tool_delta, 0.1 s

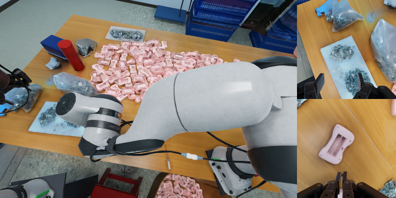R -133 649 170, 19 98 8, 68 -20 70, 8. L -456 430 225, -22 97 13, 51 0 86, 67. Camera 710, 8 88 48, 100 -9 0

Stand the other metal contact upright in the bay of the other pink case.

R496493495492521515499 L500500500500500500499
